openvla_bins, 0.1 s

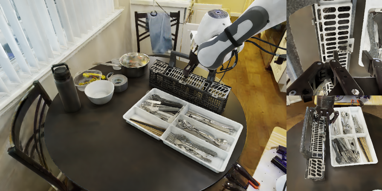R 226 -111 970, -10 51 86, -63 64 -45, 44. Camera 742, -1 -76 -64

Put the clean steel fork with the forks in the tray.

128 130 131 128 128 128 128
